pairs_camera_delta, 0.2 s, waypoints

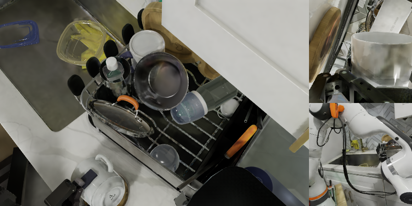R -106 165 694, 68 -65 34, -26 -65 -71, 80. Camera 780, 0 -46 -89

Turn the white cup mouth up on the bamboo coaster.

position x=-1 y=-7 z=-9 rotation rx=+19.4 ry=-16.8 rz=+9.2 grip=-40
